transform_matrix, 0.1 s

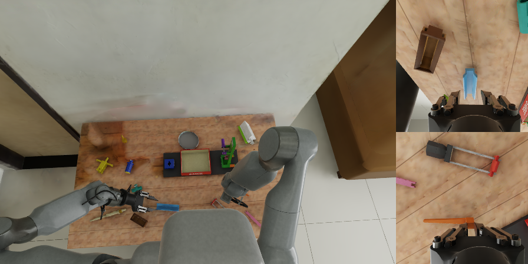R 354 -200 47, 22 -12 -97, 50 86 1, 15. L 270 166 73, -7 -68 -73, 100 -10 0, 42. Camera 48 -18 1272, 44 -2 -90, -4 -100 0
right matrix: -0.837 0.503 0.217 0.354 0.489 0.864 -0.118 -0.200 -0.247 0.008 -0.969 0.047; gripper: 0.015
left matrix: 0.069 0.995 -0.068 0.270 0.723 -0.097 -0.684 0.166 -0.687 -0.002 -0.727 0.073; gripper: 0.042

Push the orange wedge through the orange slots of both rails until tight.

right matrix: -0.905 0.354 0.237 0.354 0.343 0.935 -0.088 -0.204 -0.253 0.002 -0.968 0.049; gripper: 0.000
left matrix: 0.070 0.995 -0.068 0.270 0.722 -0.097 -0.685 0.166 -0.688 -0.001 -0.726 0.073; gripper: 0.041
